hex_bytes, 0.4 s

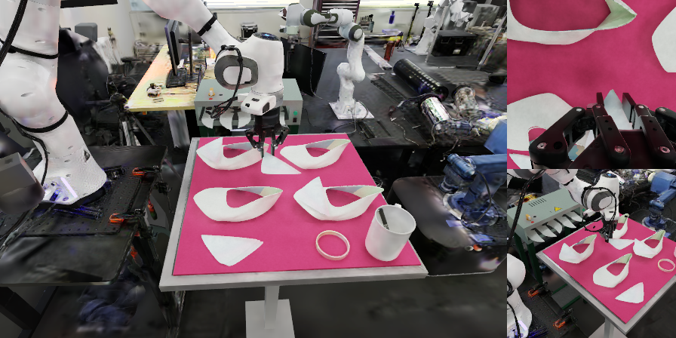R 42 517 722, 3 100 -3, 98 -3 19, 30. Camera 632, 0 63 78, 100 0 0

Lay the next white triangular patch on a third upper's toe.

9AE9A480180580497FFF8
